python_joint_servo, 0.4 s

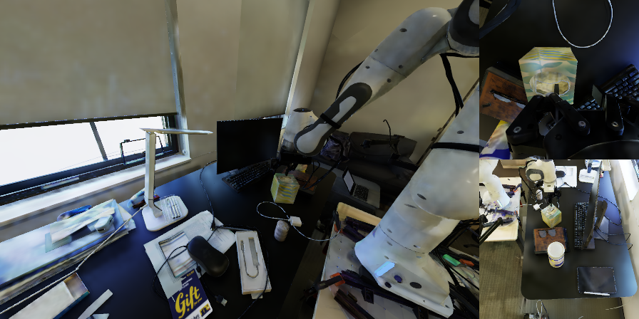R joints -19 0 2 -151 -15 160 51, 441 -138 172, 10 -13 -99, 80 61 0, 62. Camera 237 543 576, 51 -73 -45, -79 -61 8
arm.servo_j([-0.325, 0.006, 0.028, -2.642, -0.255, 2.788, 0.889])
arm.gripper.move(0.062)

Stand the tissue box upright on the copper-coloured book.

arm.servo_j([-0.330, 0.025, 0.024, -2.629, -0.284, 2.799, 0.912])
